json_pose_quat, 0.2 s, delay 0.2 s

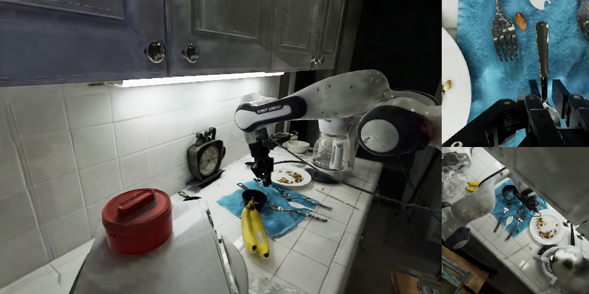R 593 -313 55, -33 8 -94, 24 97 -1, 16. Camera 395 525 506, 41 -85 -34, -90 -44 2
{"arm": {"position": [0.593, -0.313, 0.055], "rotation": [0.170, -0.120, -0.978, -0.018], "gripper": 0.016}}

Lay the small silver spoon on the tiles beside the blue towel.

{"arm": {"position": [0.595, -0.309, 0.060], "rotation": [0.171, -0.123, -0.977, -0.024], "gripper": 0.000}}
